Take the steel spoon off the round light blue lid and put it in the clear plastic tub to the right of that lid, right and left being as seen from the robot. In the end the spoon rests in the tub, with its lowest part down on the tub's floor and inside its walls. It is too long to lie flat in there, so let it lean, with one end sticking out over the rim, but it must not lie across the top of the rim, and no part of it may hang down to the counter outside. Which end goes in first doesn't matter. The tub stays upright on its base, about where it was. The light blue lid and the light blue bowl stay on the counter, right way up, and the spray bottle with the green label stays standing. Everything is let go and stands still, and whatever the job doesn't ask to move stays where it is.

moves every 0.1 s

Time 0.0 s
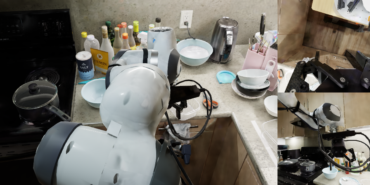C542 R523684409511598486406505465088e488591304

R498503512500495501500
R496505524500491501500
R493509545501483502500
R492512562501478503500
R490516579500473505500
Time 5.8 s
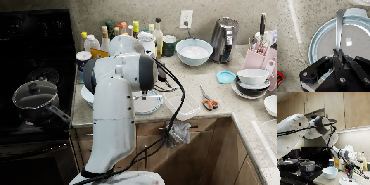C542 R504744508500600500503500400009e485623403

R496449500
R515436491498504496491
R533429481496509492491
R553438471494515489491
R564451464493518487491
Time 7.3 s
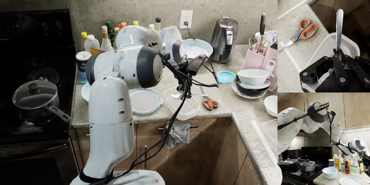C542 R558721485534592482452500412009e488614396

R507496501497502497491
R505494502498501498491
R505493503498501498491
R505493503498500498491
R504494502
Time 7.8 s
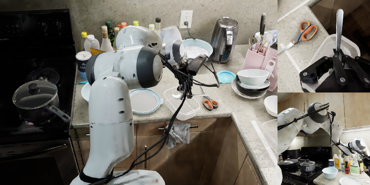C542 R559721485536591481452501413009e488614397

R504496502
R503499501
R502501501
R502501500
hold
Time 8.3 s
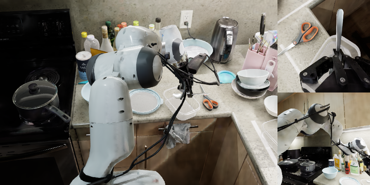C542 R559720485537591480451500413009e488615398

hold
hold
hold
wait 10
R498510499500501501491
R498519499
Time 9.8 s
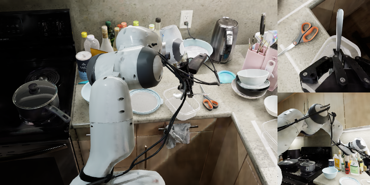C542 R559721485536591480451500413009e488616398

R498531499500503501491
R499540499500504500491
R500543500501504500491
R501541503502503500491
R502533505
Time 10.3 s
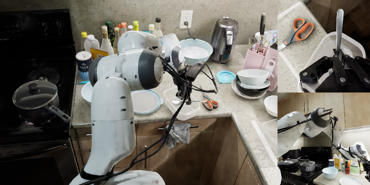C542 R558731483536590476449497414009e489620401

R502526506503501500491
R502518506503501500491
R502513507503501500491
R502510507503501500520
R502508507503501500520
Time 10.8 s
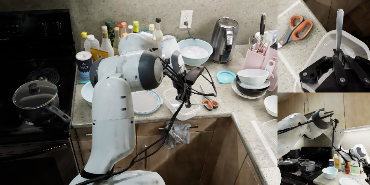C542 R558735483536590476449497414010e489622402

R502508507503501500519
R502508507503501500510
R500501506
R498492505
R495474505501501500506
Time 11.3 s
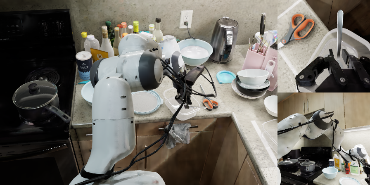C542 R559736485536591478449500414030e489622402

R493460504501501500506
R492445500500501500540
R491435496498501501535
R492439492498500500540
R494447490497499500540
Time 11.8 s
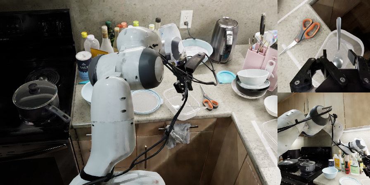C542 R557721489535592481447502415057e489617399

R496466488496499499531
R498481488496498499521
R499491489495498499512
R499495489495498499500
R499495489495498499500
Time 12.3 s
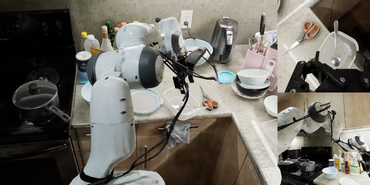C542 R556713488534592481447502415088e489614396

R499495490496498499500
R499495492497498499500
R499496494
R499498495
R499499496
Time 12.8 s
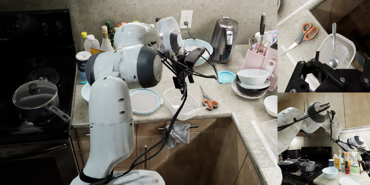C542 R556712487536591478448500414088e488614396

R499499497
R499499497
hold
hold
hold
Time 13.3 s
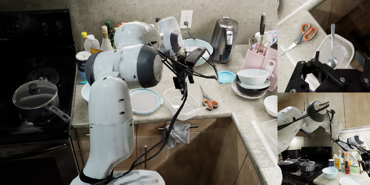C542 R556712486535591478448499414088e488613395

R500501502
R500501502
R501501502
R501501502
R501501502
R501501502
R501501502
R501501502
R501501502
R501501502
R501501502
R501501502
R501502501
R501502501
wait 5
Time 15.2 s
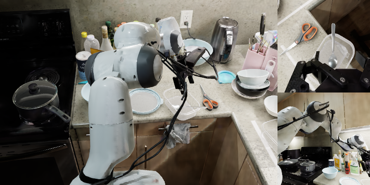C542 R556712486536591478448500414088e488613395

hold
hold
hold
hold
hold
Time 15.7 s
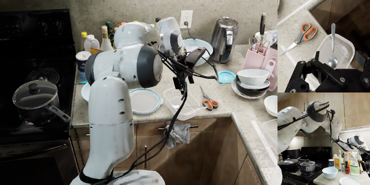C542 R556712486536591478448500414088e488613396

done
